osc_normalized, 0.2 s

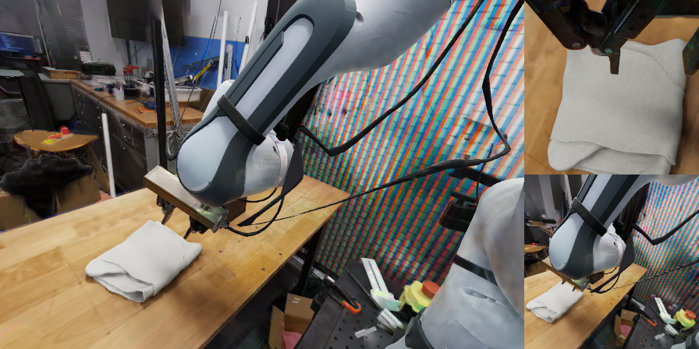R 512 159 142, 35 18 -92, -83 -40 -39, 55. Camera 138 374 498, 54 -72 -44, -76 -64 13

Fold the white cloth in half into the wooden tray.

[-0.004, 0.018, -0.154, -0.002, 0.001, -0.105, -0.03]
